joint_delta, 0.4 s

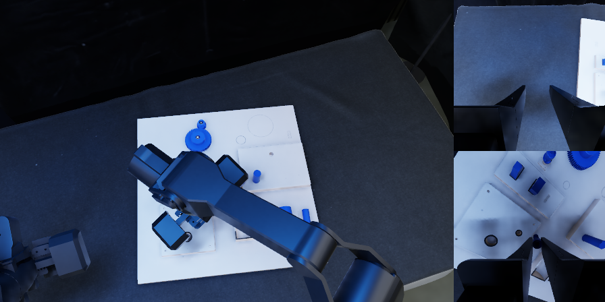R joints 36 126 107 -66 14 10, 382 -21 65, 20 -14 -97, 42 -88 22, 9. L joints 4 80 63 -39 2 3, 362 267 157, 56 0 -83, 0 -100 0, 32. Camera 150 11 771, 42 -14 -90, -30 -95 0

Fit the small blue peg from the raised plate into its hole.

R535516489522516504494 L500500500500500500499
